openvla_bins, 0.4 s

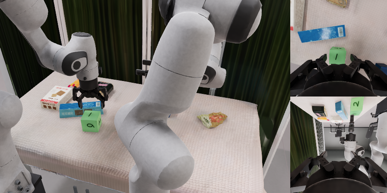R -17 -122 1087, -96 -16 23, -28 53 -80, 85. L -231 45 1155, 0 83 56, 100 0 -1, 85. Camera 777, 0 -83 -55

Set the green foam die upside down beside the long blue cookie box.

128 128 128 128 128 128 254 128 126 127 128 128 128 255
